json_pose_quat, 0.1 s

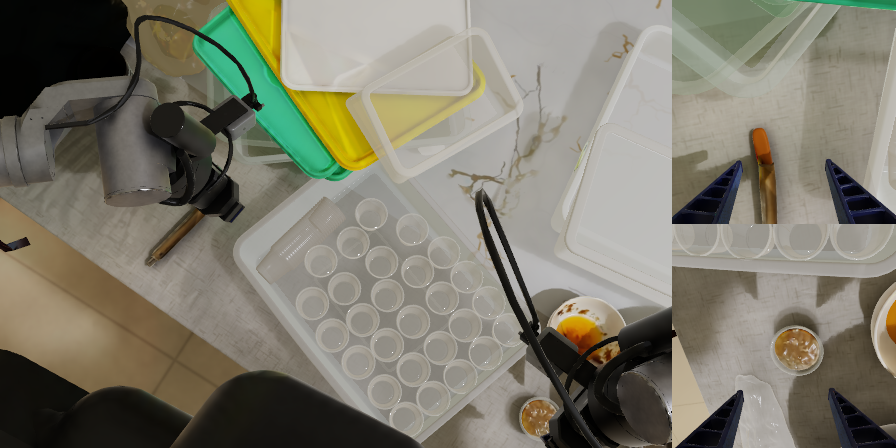R 257 -269 104, -16 15 -97, 92 -33 -20, 63. L 334 249 58, 20 -13 -97, -29 -95 7, 64. Camera 147 -19 1065, 21 10 -97, 44 -90 0
{"right": {"position": [0.257, -0.269, 0.104], "rotation": [0.110, -0.815, -0.568, 0.022], "gripper": 0.063}, "left": {"position": [0.334, 0.249, 0.058], "rotation": [0.053, 0.982, -0.143, 0.108], "gripper": 0.064}}

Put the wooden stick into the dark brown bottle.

{"right": {"gripper": 0.064}, "left": {"position": [0.320, 0.266, 0.052], "rotation": [0.017, 0.990, -0.131, 0.046]}}
